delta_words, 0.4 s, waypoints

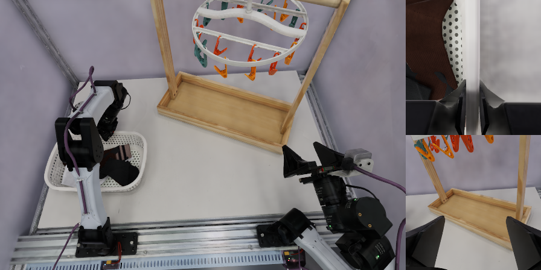R 242 538 290, -18 -18 97, 96 17 21, 86. L -412 827 505, -62 77 -17, -1 21 98, 13. Camera 888, -2 85 52, 100 2 0

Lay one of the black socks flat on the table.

R right 0 L up 1 away 2 tipaway 1 open 32
